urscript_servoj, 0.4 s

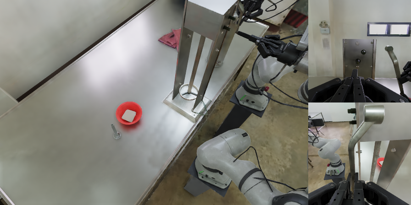R joints 25 -66 -23 -136 33 91 -68, 224 -181 613, 7 84 -54, 99 -10 -2, 10. L joints -30 -78 -43 -140 33 122 -69, 125 -9 681, 100 -4 0, -4 -100 0, 0. Camera 86 706 1198, 31 -42 -85, -81 -58 -1
servoj([0.4329, -1.1469, -0.3953, -2.3661, 0.5812, 1.5804, -1.1836]) # right
rq_move(227) # right
servoj([-0.5201, -1.3664, -0.7475, -2.4364, 0.5788, 2.1357, -1.2045]) # left
rq_move(255) # left

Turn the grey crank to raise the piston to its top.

servoj([0.3863, -1.3508, -0.3435, -2.5920, 0.7076, 1.6691, -1.1811]) # right
rq_move(255) # right
servoj([-0.5307, -1.3562, -0.7465, -2.4349, 0.5928, 2.1283, -1.2153]) # left
